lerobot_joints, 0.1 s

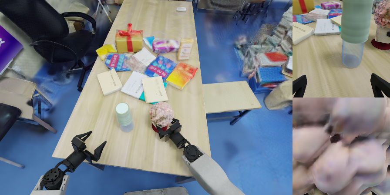R joints 16 -20 24 97 -10 11 3, 479 -58 78, 87 49 -9, 49 -87 0, 76. L joints -36 26 8 -112 17 1 33, 398 266 137, 77 -58 -27, -60 -80 -1, 89. Torso joints -245. Base. Head -5 56. Camera 164 55 799, 55 -5 -83, -9 -100 0
{"right_j1.pos": 16.4, "right_j2.pos": -19.6, "right_j3.pos": 23.8, "right_j4.pos": 97.1, "right_j5.pos": -10.2, "right_j6.pos": 10.6, "right_j7.pos": 3.5, "right_grip.pos": 85, "left_j1.pos": -35.6, "left_j2.pos": 26.2, "left_j3.pos": 8.1, "left_j4.pos": -112.4, "left_j5.pos": 17.2, "left_j6.pos": 0.8, "left_j7.pos": 33.2, "left_grip.pos": 98, "t1.pos": -244.9, "forward.pos": 0.0, "left.pos": 0.0, "turn_left.pos": 0.0, "pan.pos": -5.0, "tilt.pos": 56.3}

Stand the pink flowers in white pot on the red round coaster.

{"right_j1.pos": 16.3, "right_j2.pos": -19.1, "right_j3.pos": 23.9, "right_j4.pos": 94.4, "right_j5.pos": -9.8, "right_j6.pos": 13.0, "right_j7.pos": 3.3, "right_grip.pos": 39, "left_j1.pos": -35.6, "left_j2.pos": 26.2, "left_j3.pos": 8.1, "left_j4.pos": -112.4, "left_j5.pos": 17.2, "left_j6.pos": 0.8, "left_j7.pos": 33.2, "left_grip.pos": 100, "t1.pos": -244.9, "forward.pos": 0.0, "left.pos": 0.0, "turn_left.pos": 0.0, "pan.pos": -5.0, "tilt.pos": 56.4}
